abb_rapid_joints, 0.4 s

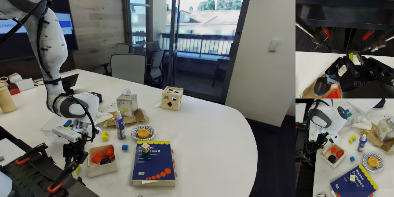R joints 18 42 -11 -141 18 147 -14, 252 12 57, -57 -2 -82, -4 100 1, 38. Camera 9 -546 638, 77 46 -44, 51 -86 -2
MoveAbsJ [17.7,42.4,-10.7,-141.5,18.4,147.3,-14.4], vmax, fine, tool0;
g_MoveTo 37.7;

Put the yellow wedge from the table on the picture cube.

MoveAbsJ [15.5,46.8,-8.9,-139.9,19.7,151.7,-15.8], vmax, fine, tool0;
g_MoveTo 38.0;
